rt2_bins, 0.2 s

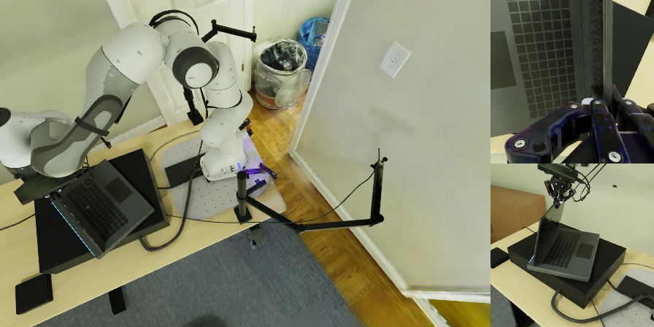R 626 45 239, 25 8 -96, 92 30 27, 7. Camera 169 540 1018, -18 -40 -90, -91 41 0

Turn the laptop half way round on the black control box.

0 117 114 128 129 129 108 255
